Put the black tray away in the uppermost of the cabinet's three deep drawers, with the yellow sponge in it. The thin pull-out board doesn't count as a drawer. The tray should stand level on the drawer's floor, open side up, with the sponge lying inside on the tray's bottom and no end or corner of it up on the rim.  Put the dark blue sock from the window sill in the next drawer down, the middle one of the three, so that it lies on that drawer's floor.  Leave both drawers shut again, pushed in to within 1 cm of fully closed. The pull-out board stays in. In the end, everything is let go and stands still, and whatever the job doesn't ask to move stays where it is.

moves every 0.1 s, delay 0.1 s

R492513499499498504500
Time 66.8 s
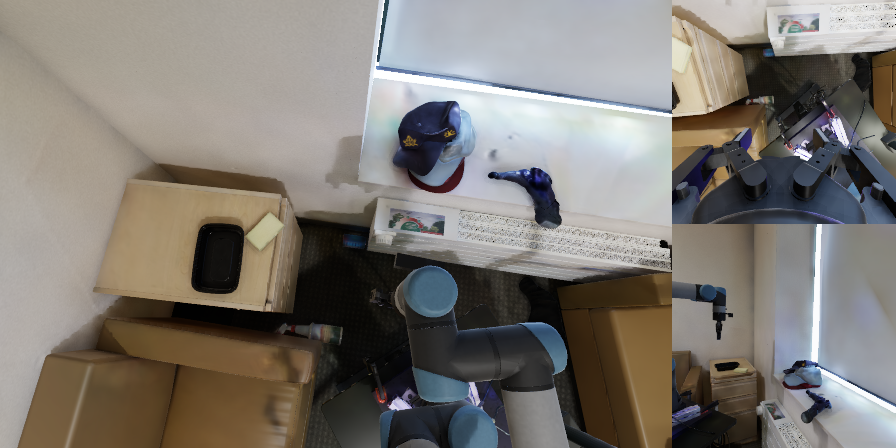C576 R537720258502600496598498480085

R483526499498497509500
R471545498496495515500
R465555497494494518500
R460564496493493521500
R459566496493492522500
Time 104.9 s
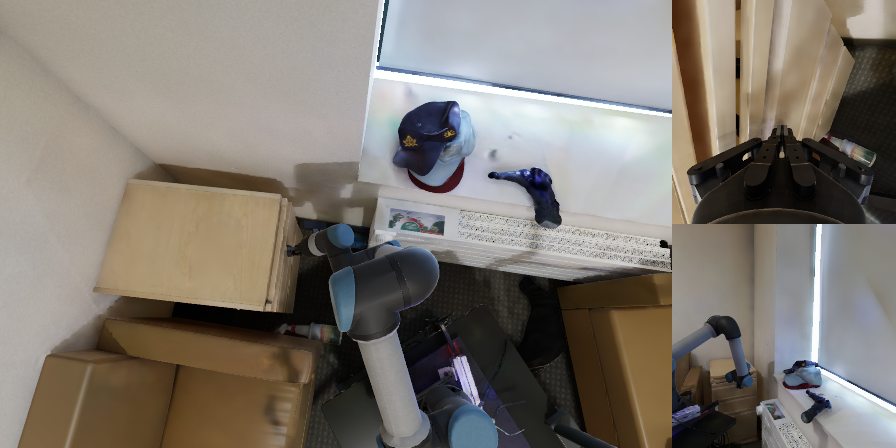C576 R459839307439579495578562508002

R499503498
R499503498
R499503497
R499503497
R499502498
R500502499
hold
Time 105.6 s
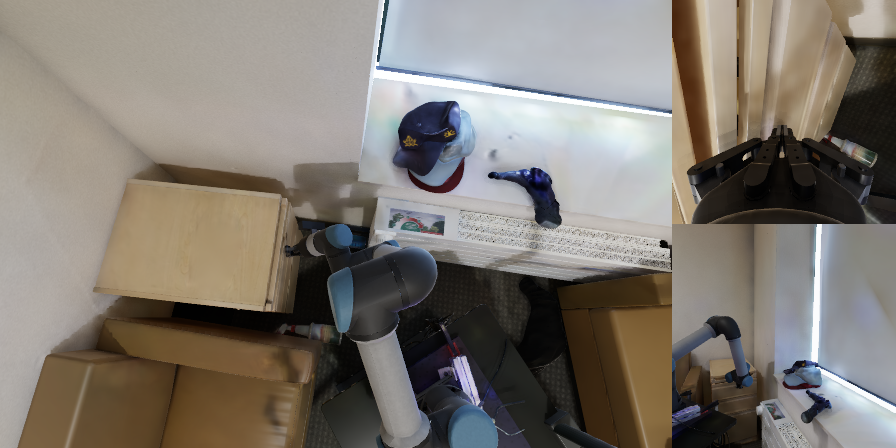C576 R458839307439579494578562508002

R512501492500499500514
R523501486500499501508
R523510473497497506521
R513519468495495511509
R501532458491492517526
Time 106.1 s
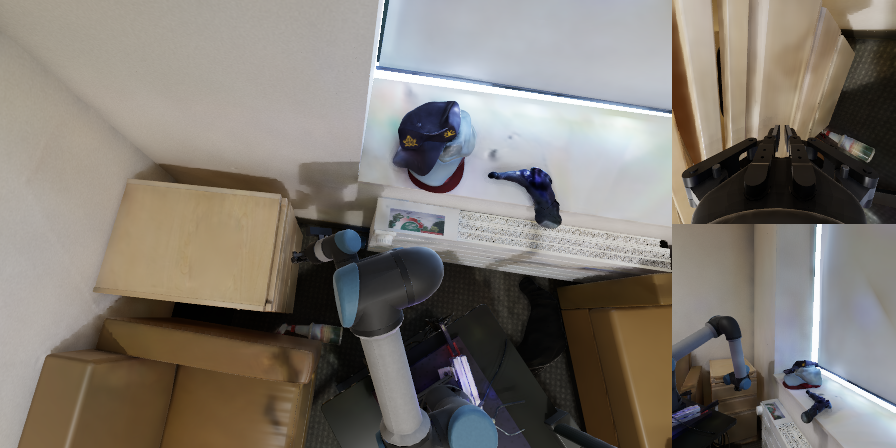C576 R464842300436576491576565508016

R495539454490490520514
R491543451488489522527
R490543452488489522515
R491542453488489522527
R491542453489489522515
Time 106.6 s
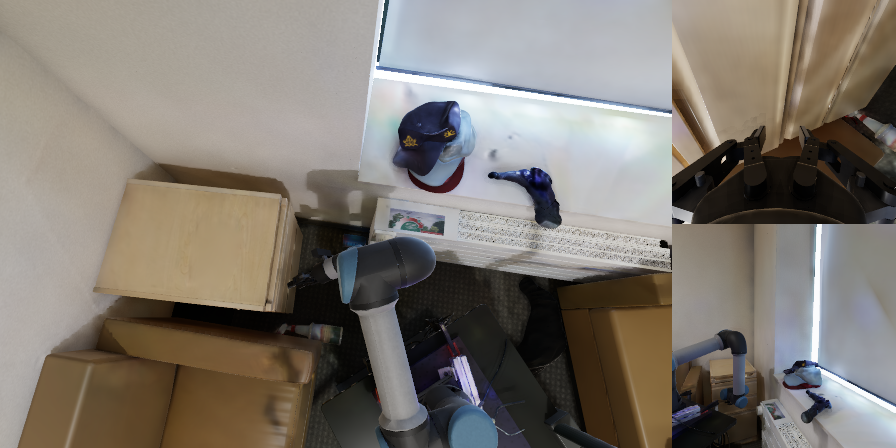C576 R460862276418545465547588504050

R493537459490490519522
R493533464491492517511
R494527471493493514516
R495524473494494513508
R496521477495494511513
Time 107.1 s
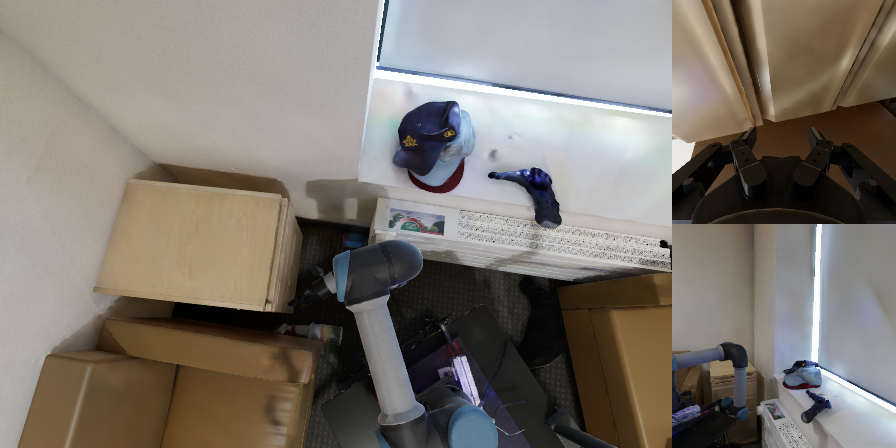C576 R458875260415519451524597496076

R496520478495495510506
R497512487497497506506
R499505494499499503500
hold
hold
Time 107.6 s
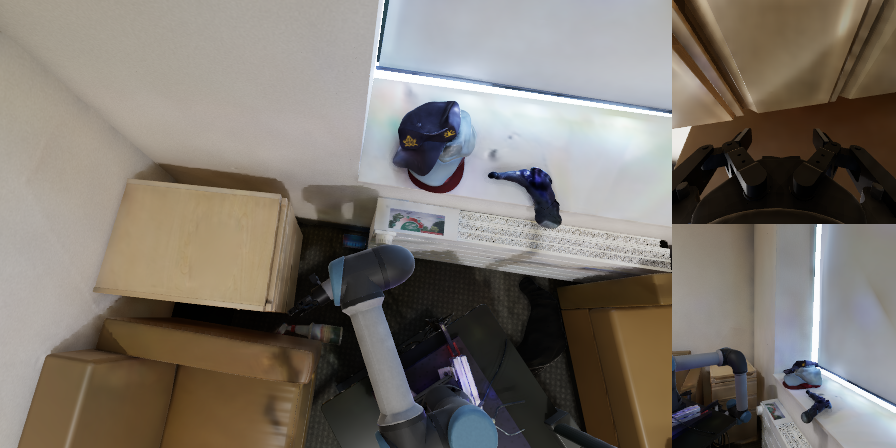C576 R456881254417507445513599492085

hold
hold
R493499503
R486498505
R483498505
R485499503
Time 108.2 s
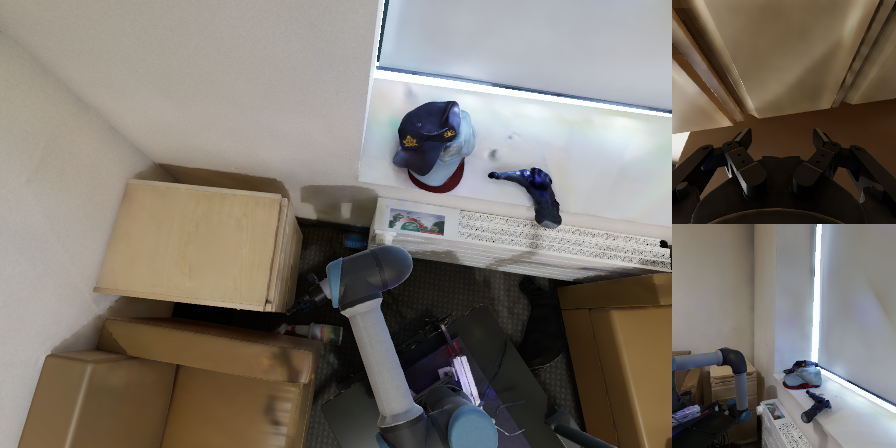C576 R453881255417507445513599492085

R489499502
R490499501
R493498501
R493497501
R496496501
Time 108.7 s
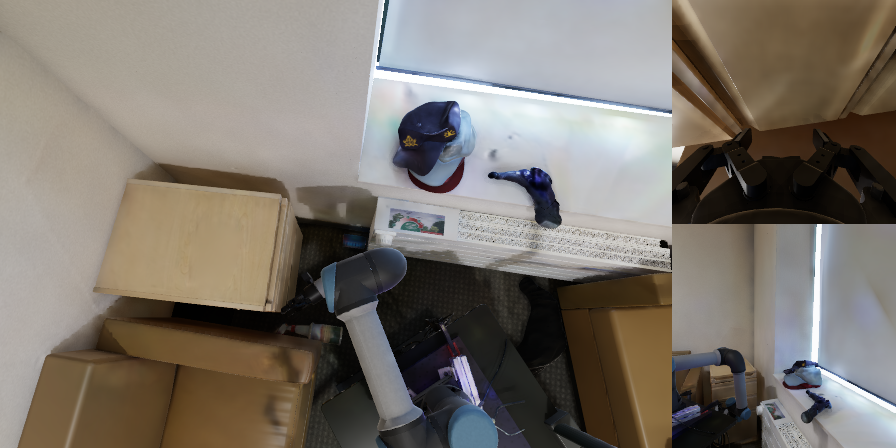C576 R449881255417507445513599492085

R497495502
R499496502
R499497502
R499497502
R499497502
R499497502
R499498502
R499498502
R499498502
R501498502
R503498502
R507498502
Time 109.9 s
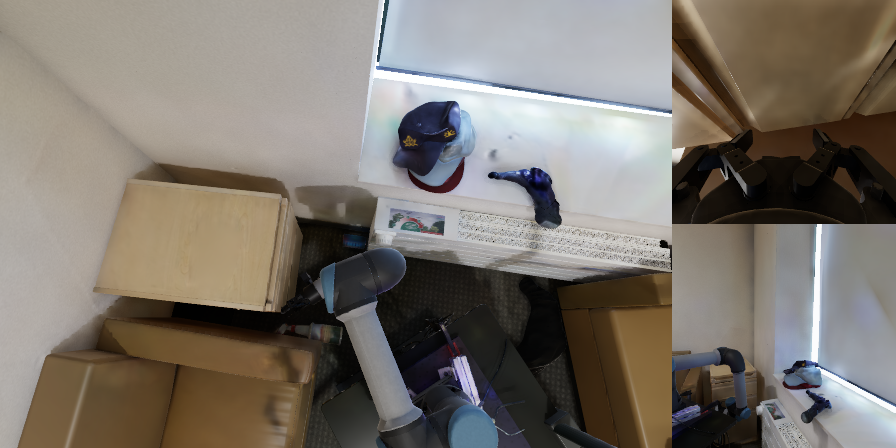C576 R448880255417507445513599492085

R510498501
R516498501
R519498500
R523498500
R525498499
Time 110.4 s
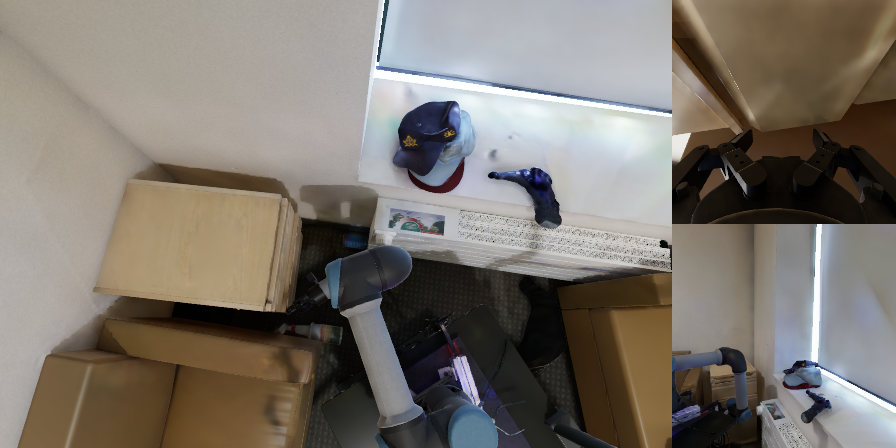C576 R455880254417507445513599492085

R526498499
R525498499
R521498500
R518498500
R512498501
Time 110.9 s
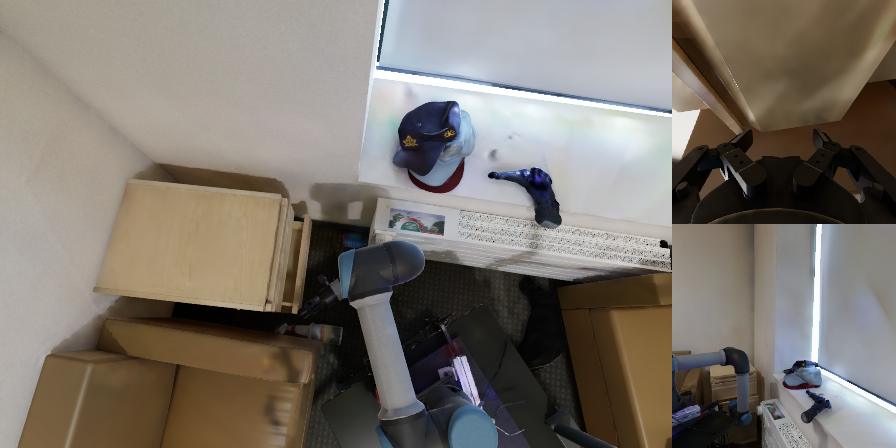C576 R465880253417507445513599492085

R509498501
R504501502
R503504502
R501505502
R501504501
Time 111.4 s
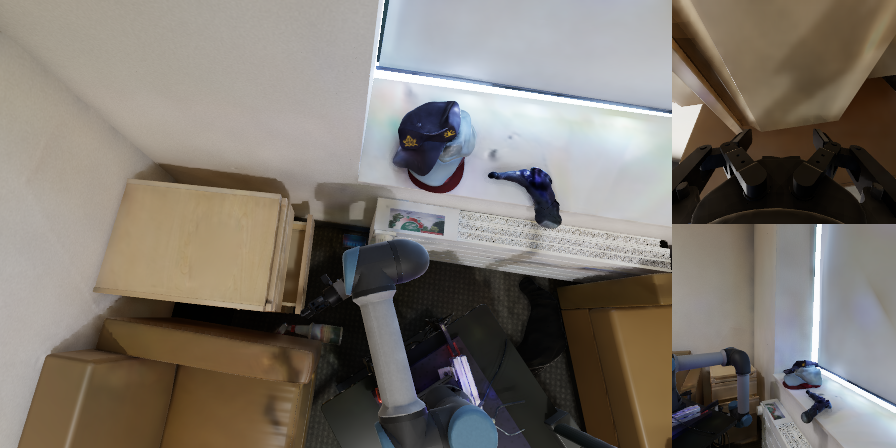C576 R468881253417507445513599493085

R504502497
R507502494
R514502489
R518502487
R520502488
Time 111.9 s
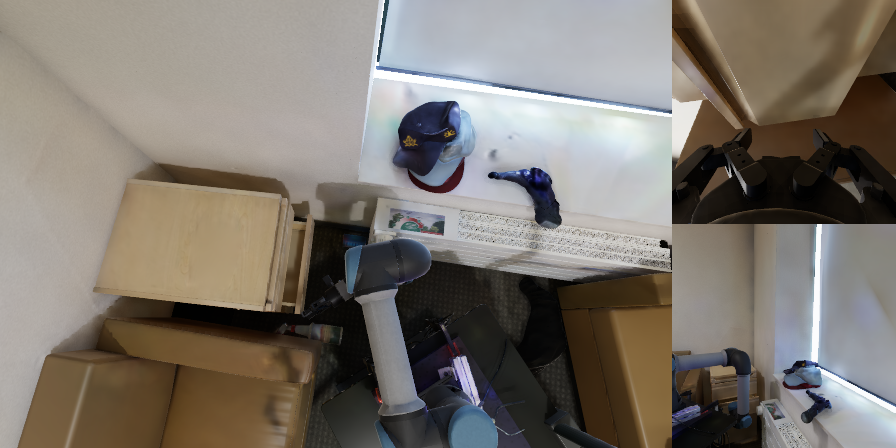C576 R470881252417507445513599493085

R518502491
R511502494
R505502495
R501502496
R501502496
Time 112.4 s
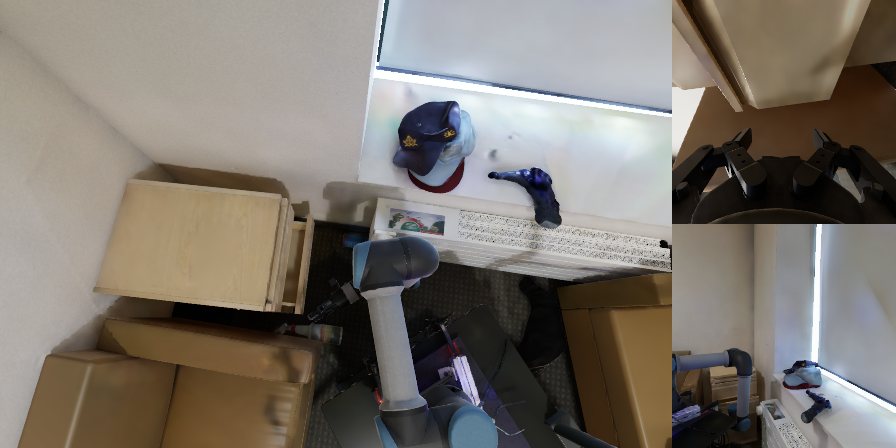C576 R475881250417507445513599493085

R501502496
R501501497
hold
hold
hold
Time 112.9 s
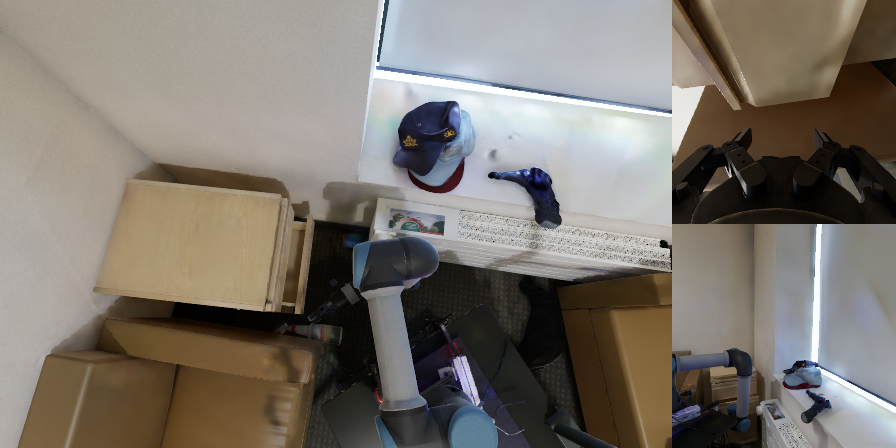C576 R476881249417507445513599492085

hold
R502496511502503493500
R503491522504505487500
R505486531506507482500
R505485534506507482500
R506483539507508479500
R506482543507509477500
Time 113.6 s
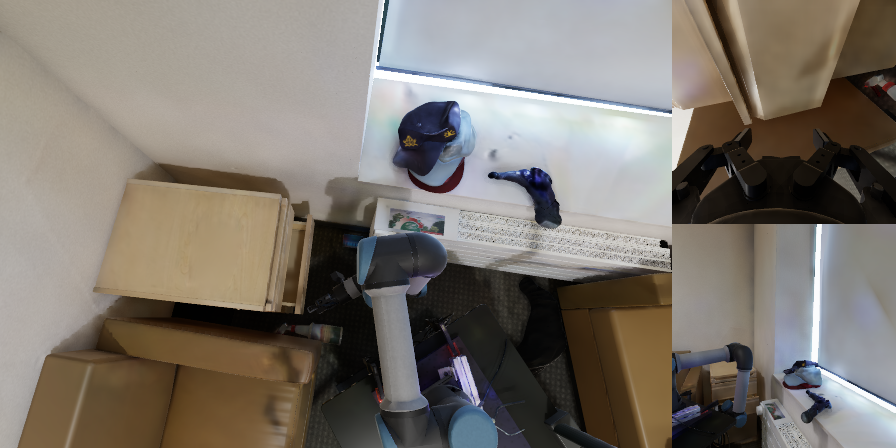C576 R478877260417532455537593497085

R508478549509510473500
R508476553510511471500
R507475554511512469500
R504476552511512468500
R495479540511512467500
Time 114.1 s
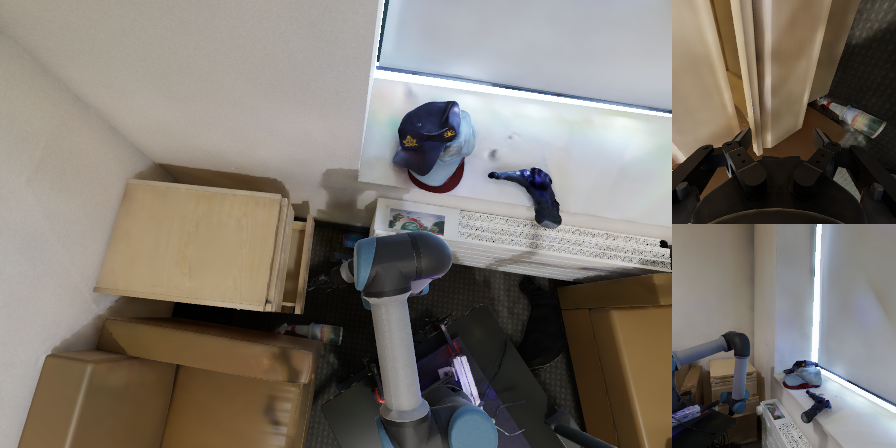C576 R481869280432569474571570500085

R487482529511512467500
R480486518512513468500
R478486515512513468500
R481498511509509476500
R486509509506506483500
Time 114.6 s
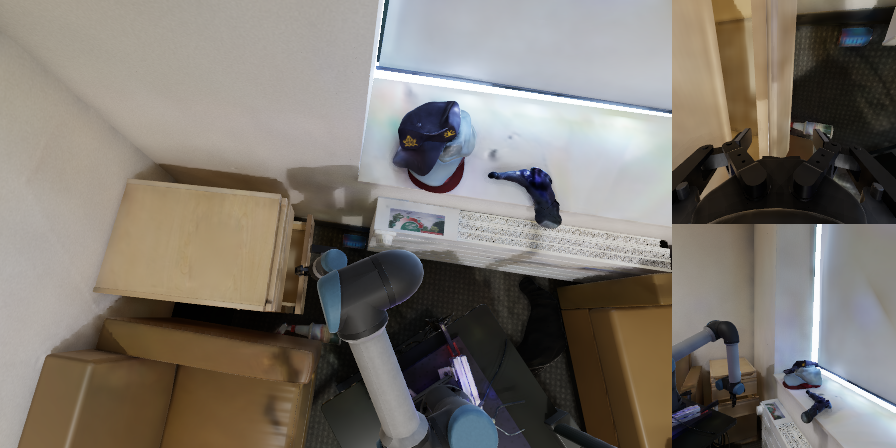C576 R476863291474596497596526492085

R493523506503502493500
R495527503502501497500
R503520500
R508510499
R514501499
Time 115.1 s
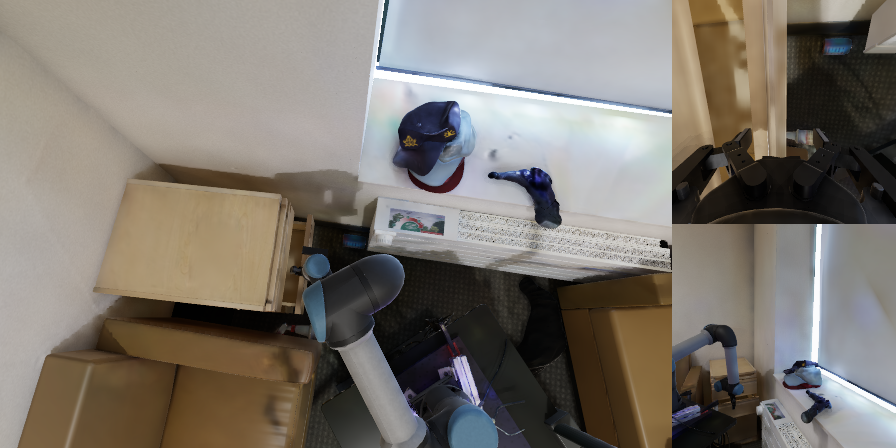C576 R475872292484599502598516489085

R515501499
R527499498
R537499497
R551498495
R557498494
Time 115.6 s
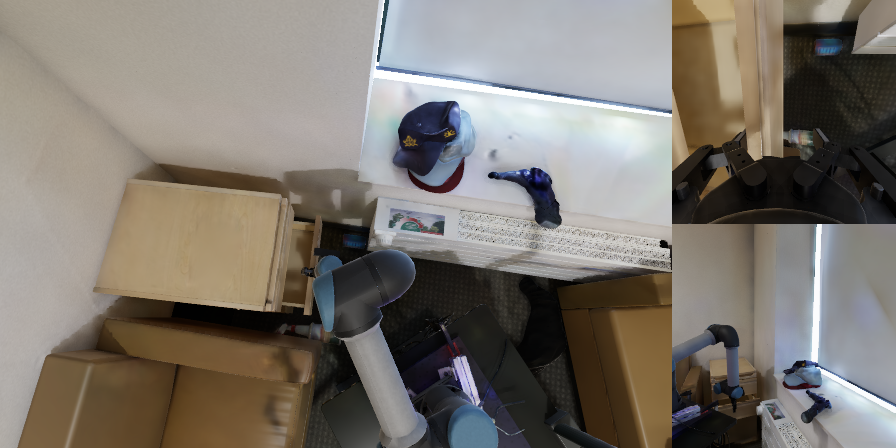C576 R486873291484599502598516489085

R553497495
R543497496
R529497498
R522498499
R511498501
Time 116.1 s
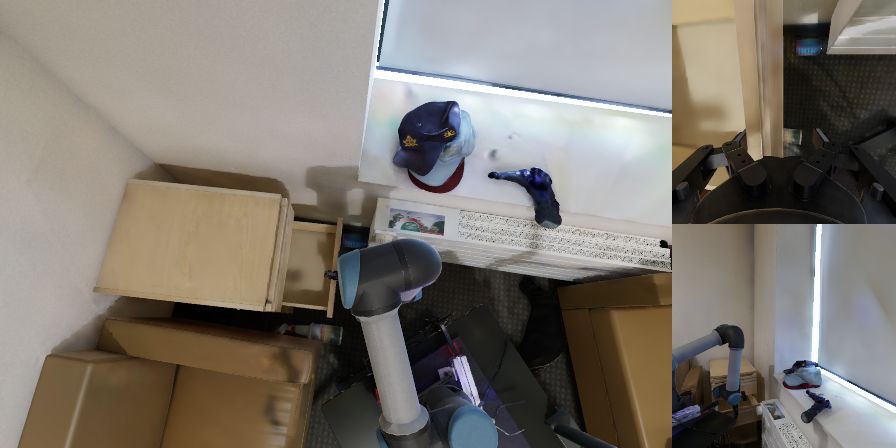C576 R506872289484599502598516489085

R504498501
R500498501
R500498501
R500498501
R500499502
R500499501
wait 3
R495490502
R490480502
R489460502
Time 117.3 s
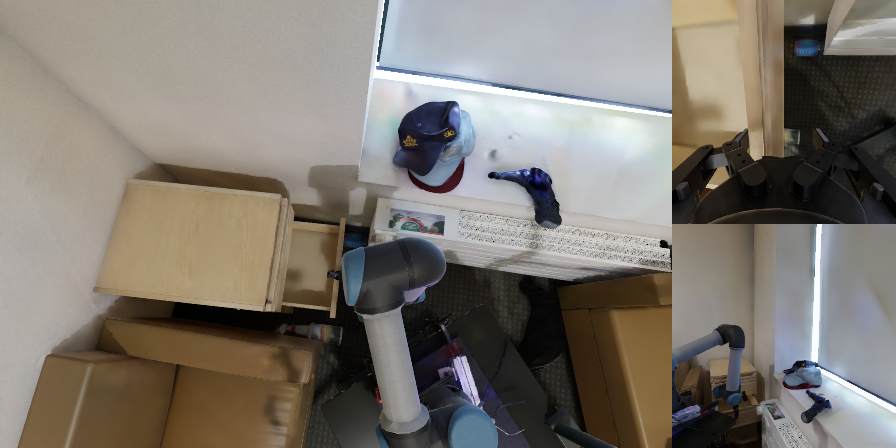C576 R508870289484599502598516489085

R492447500
R501435501
R507433501500499499500
R523427502500497499500
R534423503500496498500
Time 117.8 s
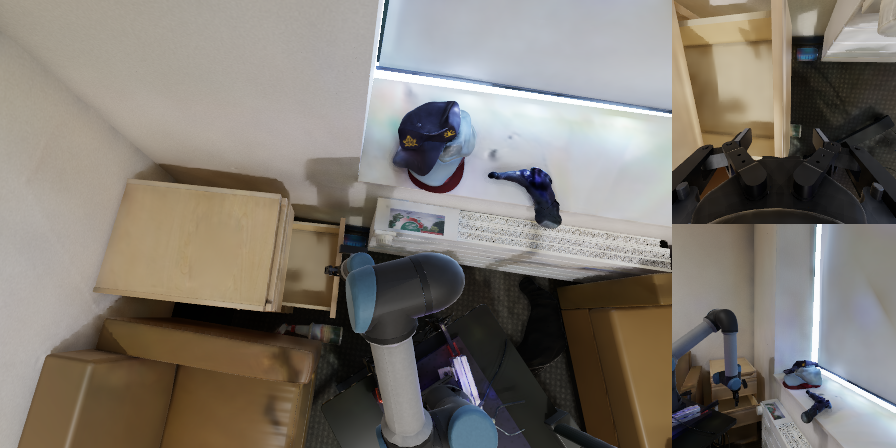C576 R507844290484599502598516490085

R545421504500495497500
R547422505500495497500
R555428507500495497500
R561432509500495497500
R571444511500495497500
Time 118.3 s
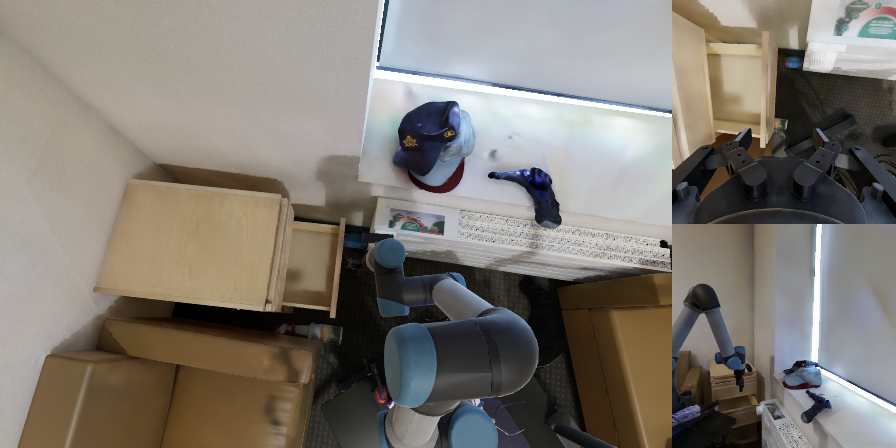C576 R531807293488599501599512498085

R576450512500495497500
R583463513500495497500
R585468515500495497500
R587474516500495497500
R587474517500495497500
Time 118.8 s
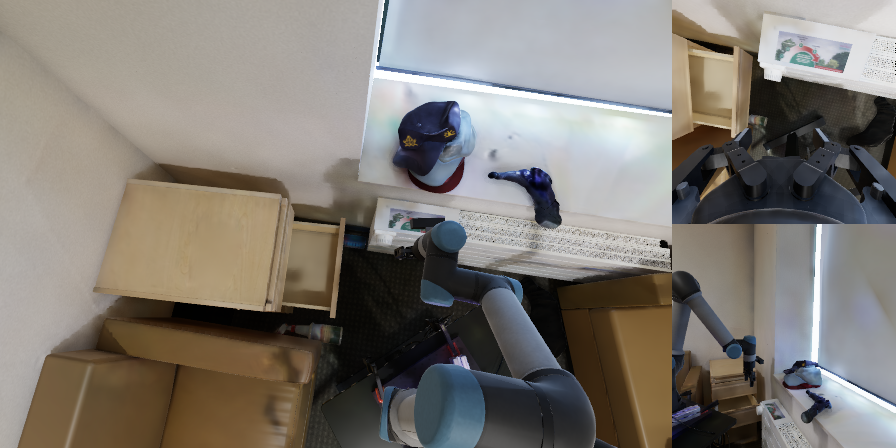C576 R564790298492600500600508505085

R588475517500495497500
R588474517500496497500
R588474518500496498500
R588475518500496498500
R587479524500495498500
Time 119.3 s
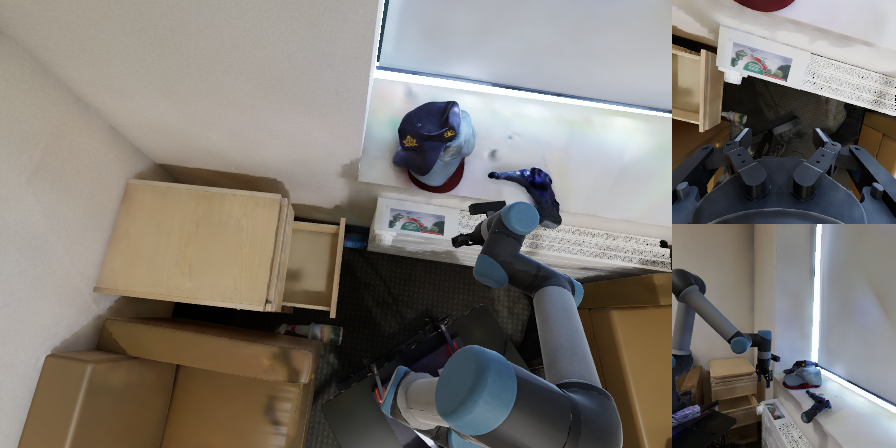C576 R604778306496600500599504512085

R585483529500496497500
R577489536500497498500
R571494538
R563500544500498500500
R560503547
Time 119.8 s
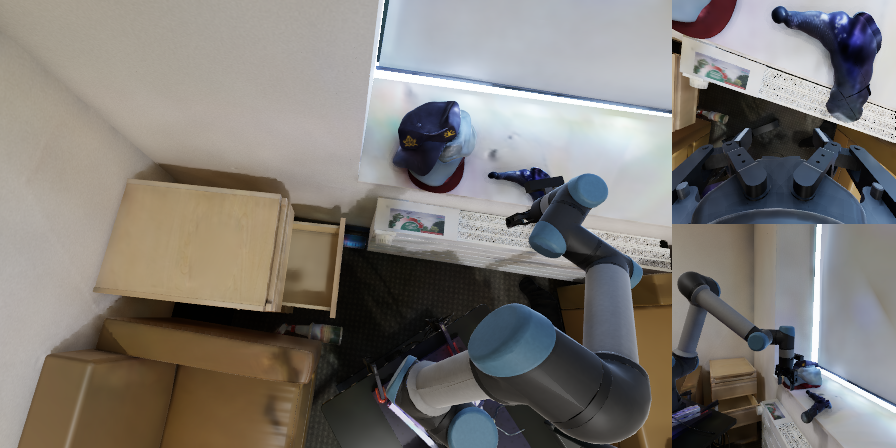C576 R640772320499600500599501517085

R554507551
R551509551
R540510543
R532509535
R517506518
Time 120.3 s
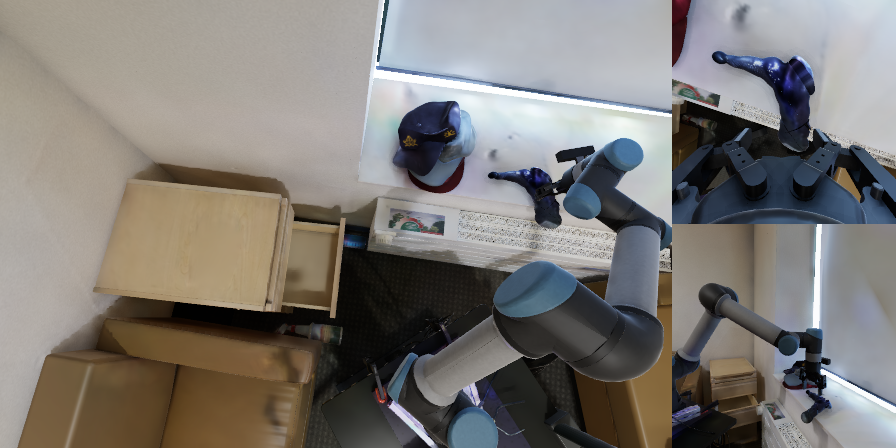C576 R664774343500600500598500518085

R507504508
R500503499
R500503500
R500503500
hold
hold
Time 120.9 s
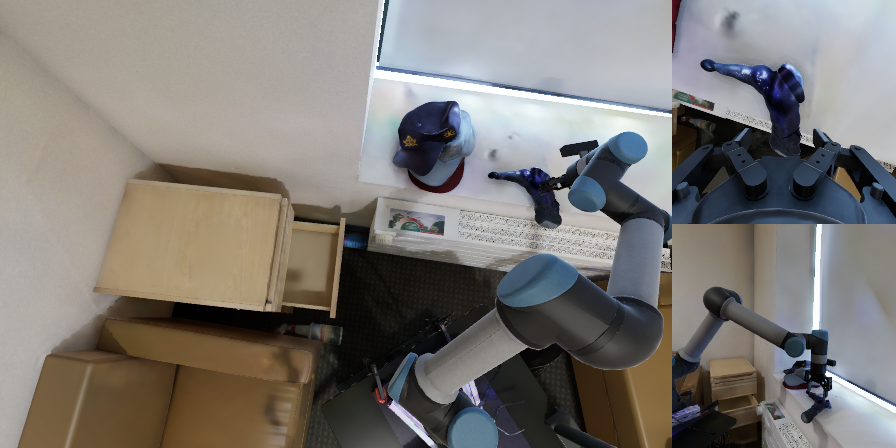C576 R665775345499600500598501518085

hold
R500515503499499499500
R500529505
R500535506500498499500
R500531504
R499527502
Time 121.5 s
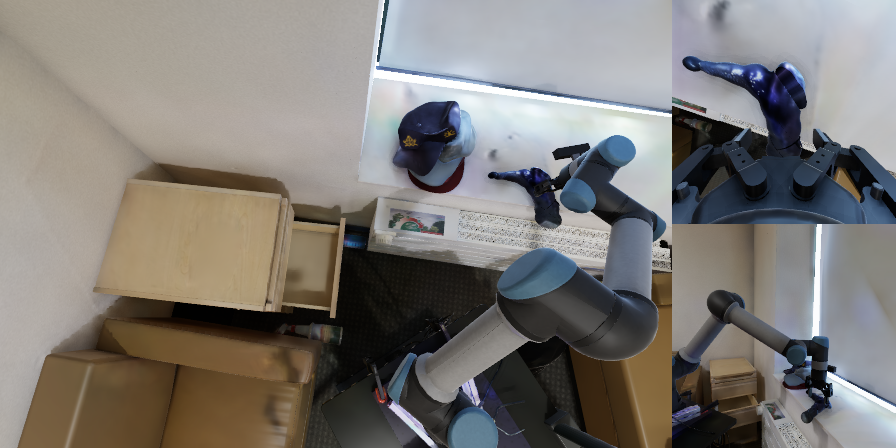C576 R666783346500600500598500519085

R499526500
R498525499
R498526499
R499517500499500500460
R499508500499500500460
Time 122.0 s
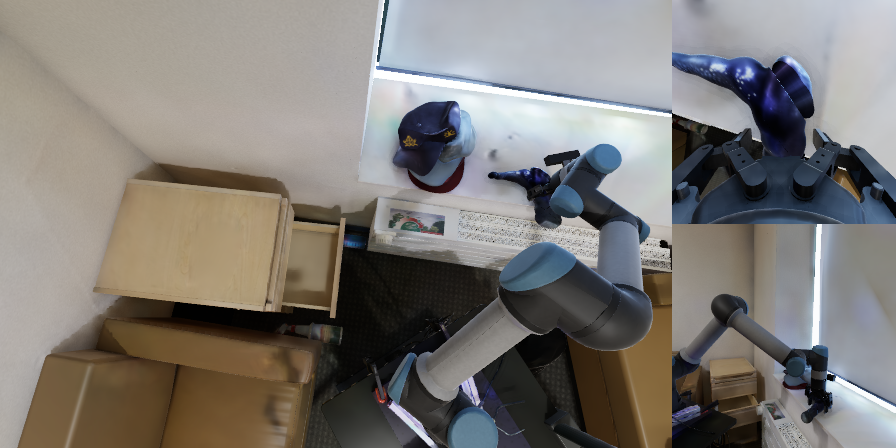C576 R666794347500600500598500520085

R499501500500500500460
R498501500500500500460
R499501500500500500460
R499500500500500500460
R500500500500500500465
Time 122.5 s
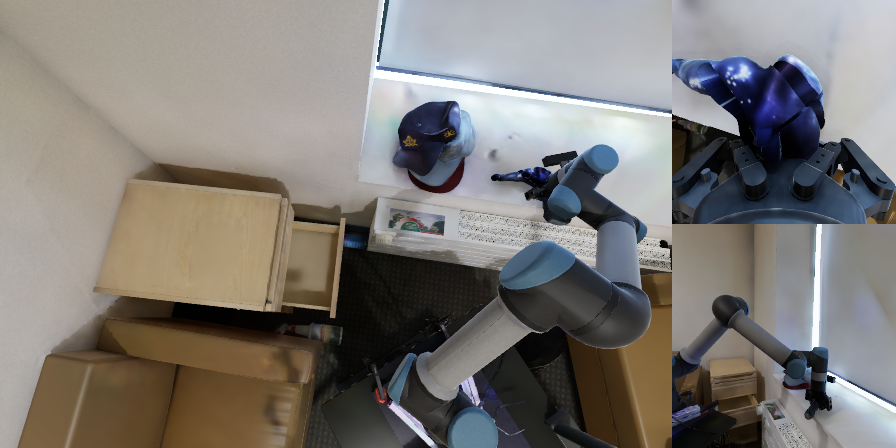C576 R666796347501600499598500520021

R500500500500500500479
R500499500500500500487
R500500500500500500487
R500500500500500500487
hold
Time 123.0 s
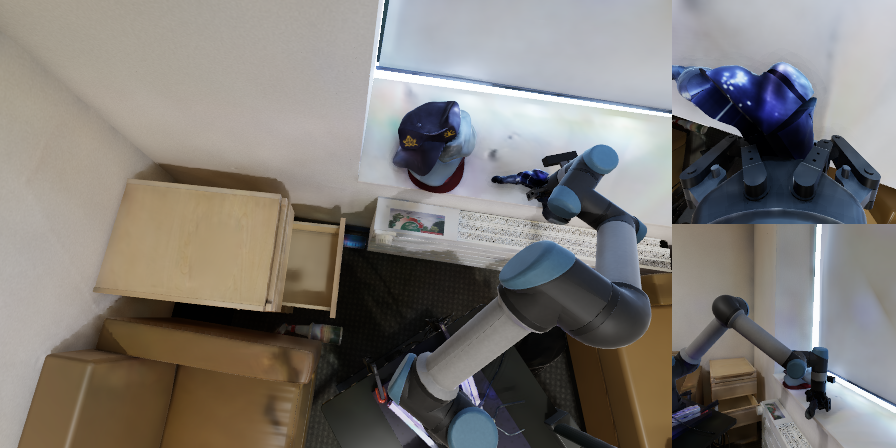C576 R666796347500600499598500520013

hold
hold
hold
R500492500
R500485500
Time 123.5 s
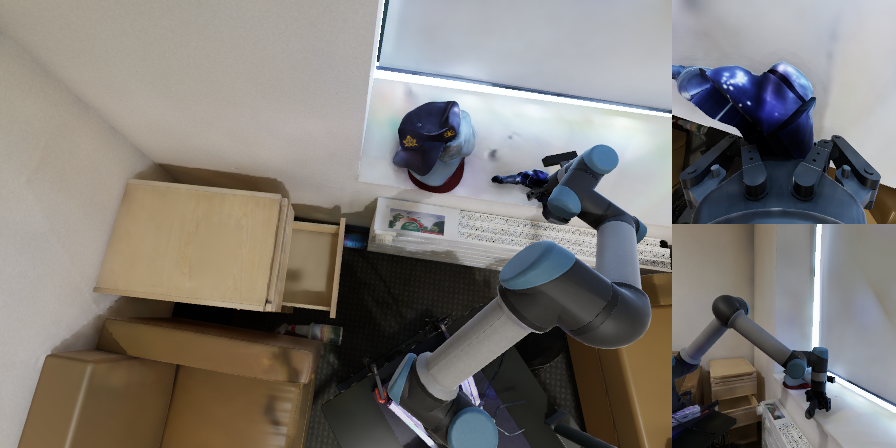C576 R666796347500600499598500520013

R500471500
R500462501
R500463501
R501470502
R501483502
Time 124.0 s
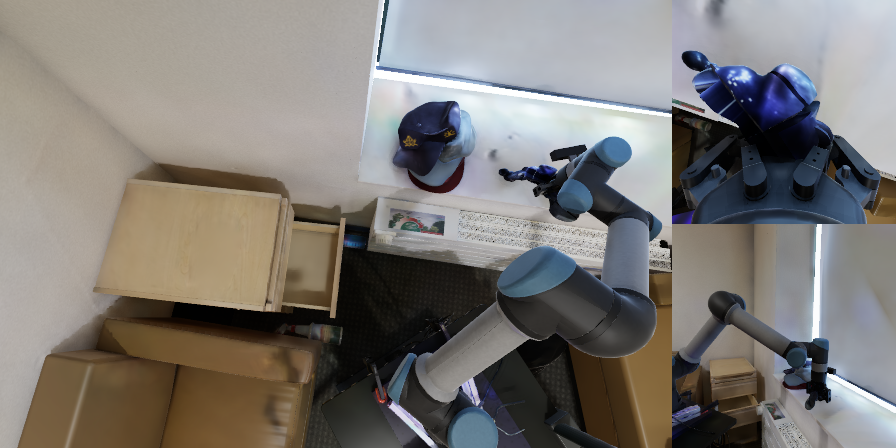C576 R665784346500600499598500520013

R501490502
R500495501
R500495501
R500496501
R500497501
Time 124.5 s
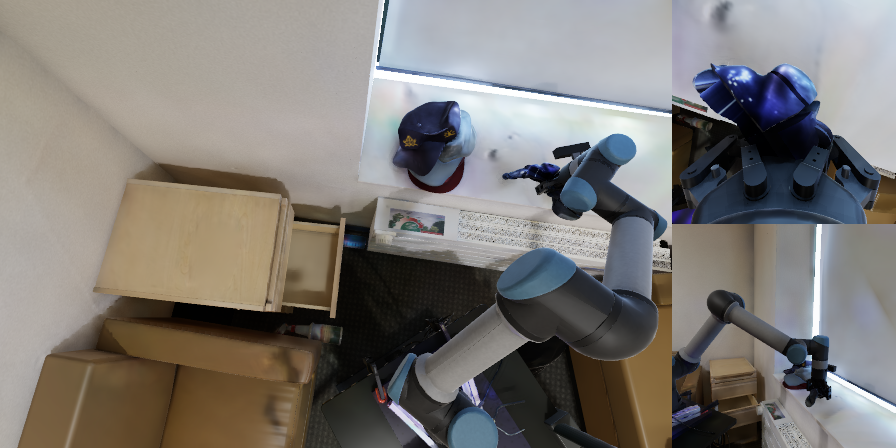C576 R666781346500600499598500520013

R500497501
R500498501
hold
hold
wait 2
R498489487
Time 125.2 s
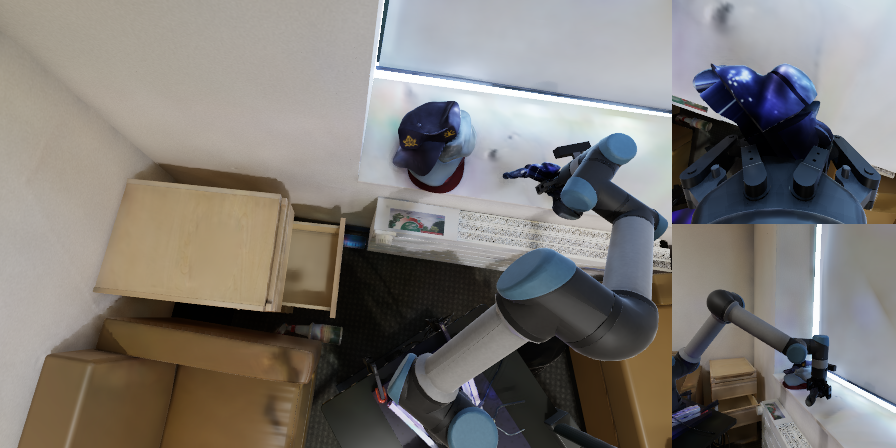C576 R666781347500600499598500520013

R496479475
R487474458500508500490
R480478450500515500490
R470487445500525500490
R466493447500528500490
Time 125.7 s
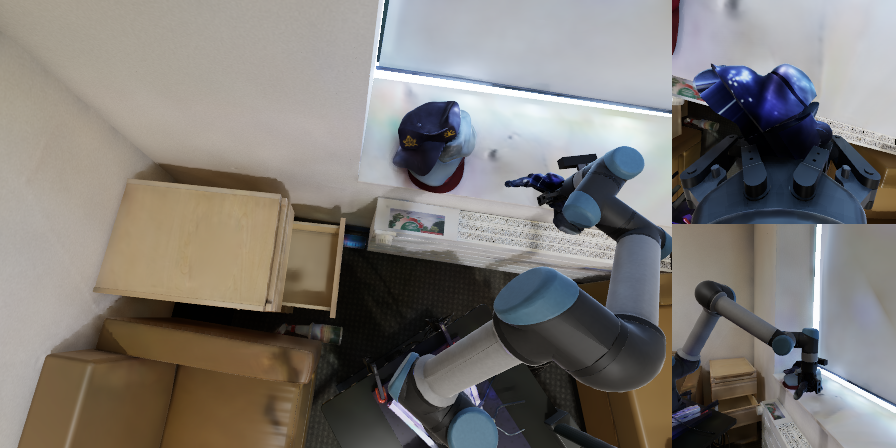C576 R660772332501600499600499508013

R462498449500531500490
R462498450500530500490
R455501450500530500490
R449503450501530501490
R432508454501528501490
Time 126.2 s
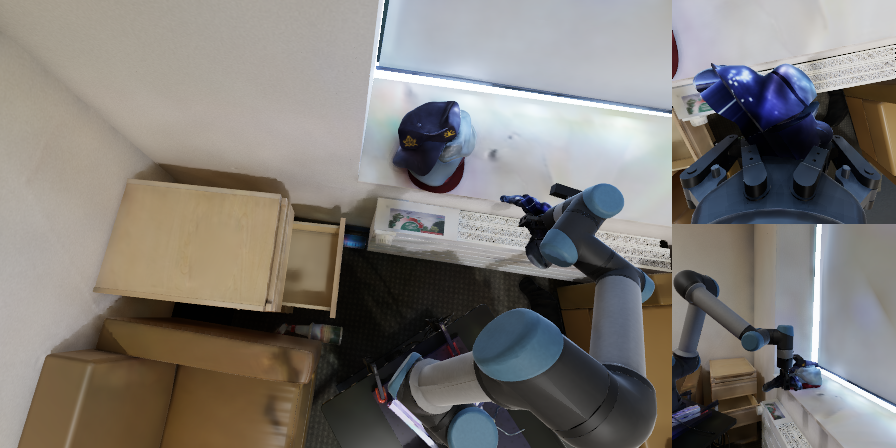C576 R642770310501600500592499462013

R420512459500525500490
R408519474499515500490
R406523485500508500490
R404526496
R404526497
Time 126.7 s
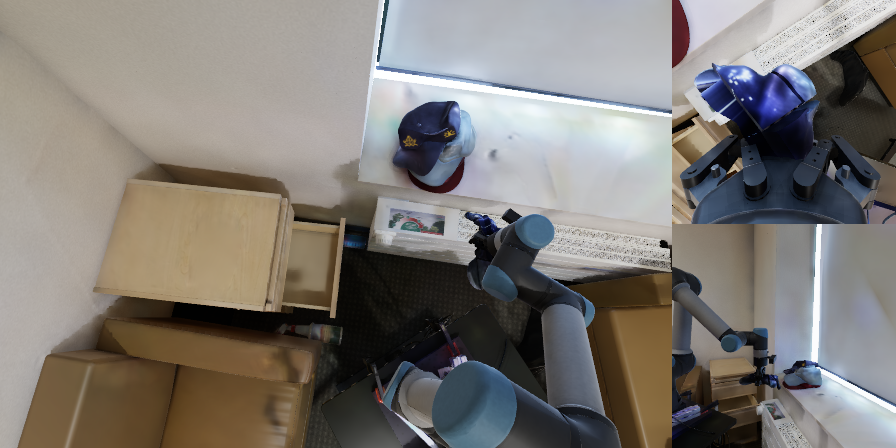C576 R600778296501600501578500437013

R403527499
R403527498
R403528498
R404528497
R404529497
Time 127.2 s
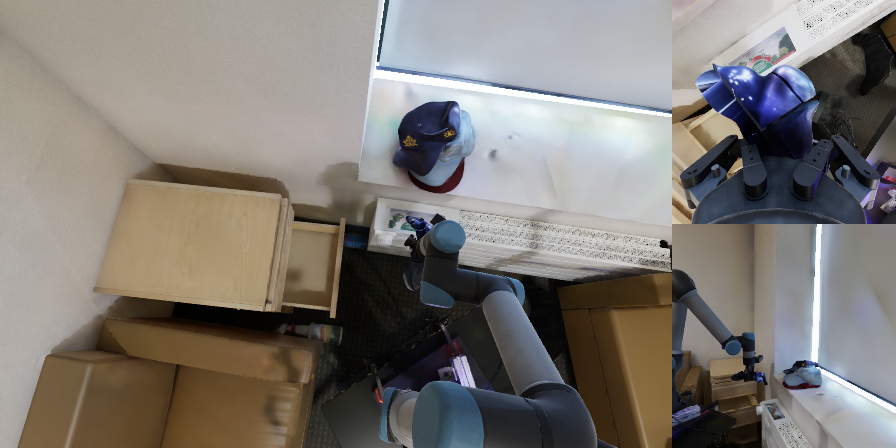C576 R560788297500600501578501437012

R405528498
R406532498
R408536498
R417544498
R426549498
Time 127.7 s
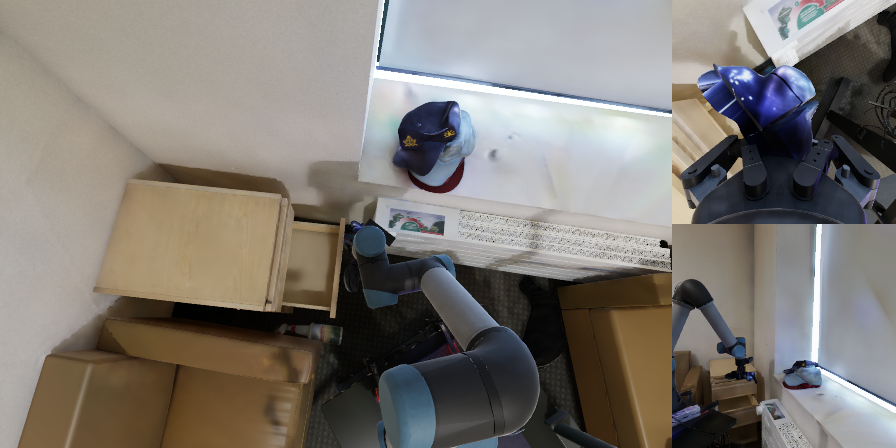C576 R517801297500600501578501437012

R437557497
R441561497
R447566496
R450568497
R460569496
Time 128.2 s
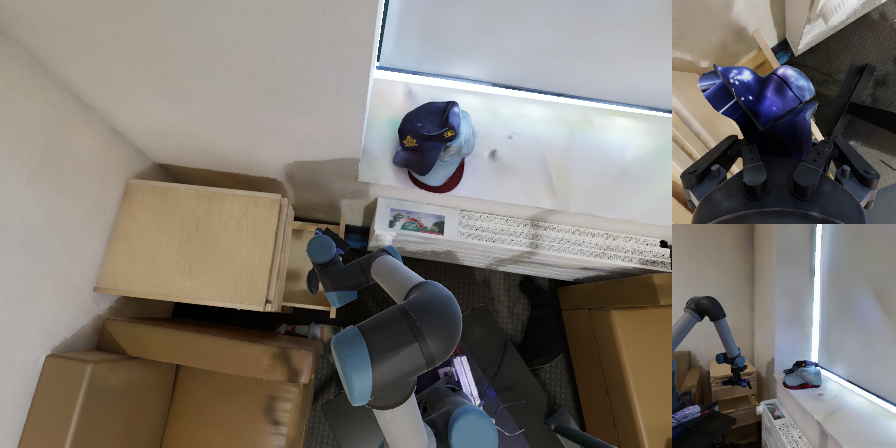C576 R486829296500600501578501437012

R469567497
R483566497
R491565498
R499565497
R501564497
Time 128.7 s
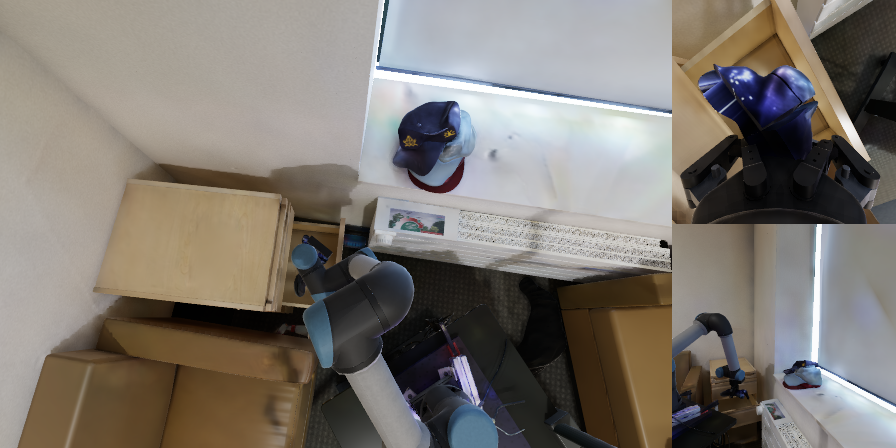C576 R477855296500600501578501437012

R502557497
R502549497
R502529497
R503515497
R502504497
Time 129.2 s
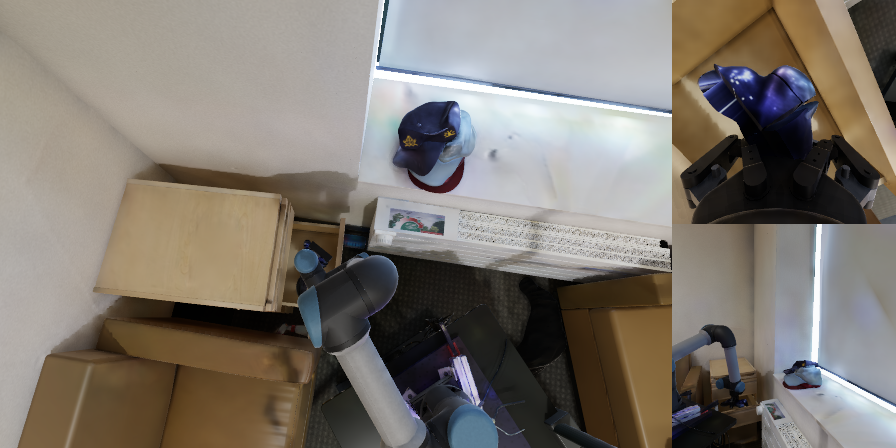C576 R477874296500600501578501437012

R502504498
R502504498
R503504498
R502503498
R502502498
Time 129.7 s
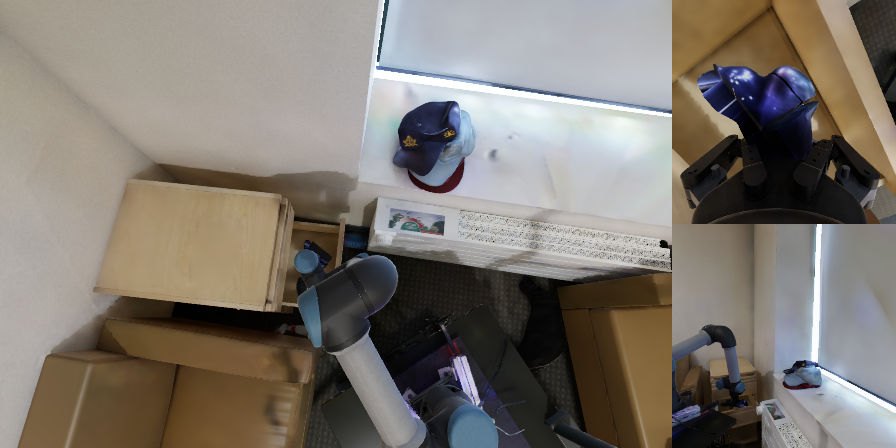C576 R477875296500600501578500437012

R501501499
hold
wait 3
R500513500
R500525501499500500490
R499531501
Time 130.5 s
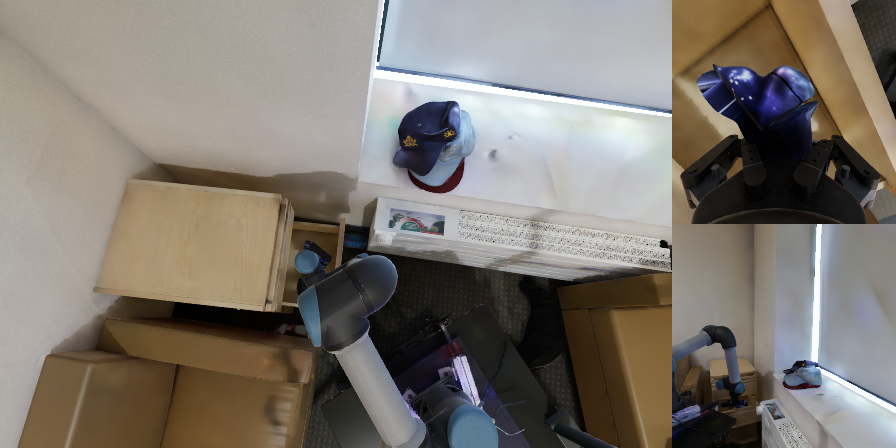C576 R477878295500600500578500437012

R499527501
R499521501
R499518501
R499510501500501501540
R499504500500501501540
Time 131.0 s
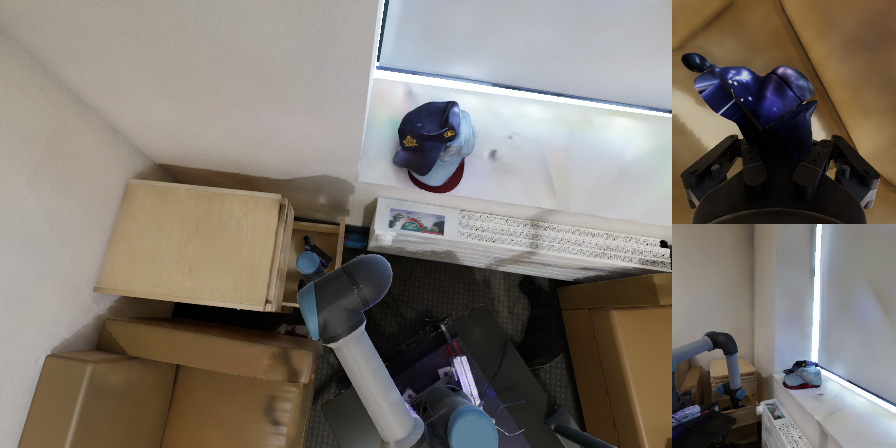C576 R477889296501600499578499437012

R499499500500500501540
R499499500500500500540
R499499500500500500540
R499499501500500500533
R499499501500500500521
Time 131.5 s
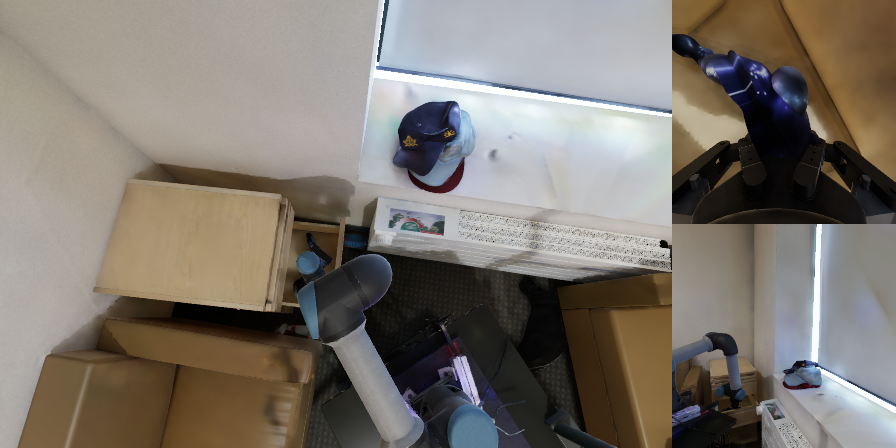C576 R477889295500600499577499437065

R499499501500500500509
hold
hold
hold
hold
